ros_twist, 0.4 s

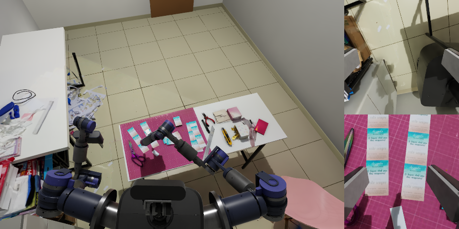R 489 134 114, 39 31 -86, 62 -78 0, 61. L 415 485 125, -1 2 -100, 1 -100 -2, 90. Camera -157 -42 1381, 55 1 -83, 2 -100 0

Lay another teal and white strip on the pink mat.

right_twist: {linear: {x: 0.002, y: -0.032, z: 0.012}, angular: {x: 0.00, y: -0.01, z: 0.00}}
right_gripper: {position: 0.060}
left_twist: {linear: {x: 0.000, y: 0.000, z: 0.000}, angular: {x: 0.00, y: 0.00, z: 0.00}}
left_gripper: {position: 0.090}
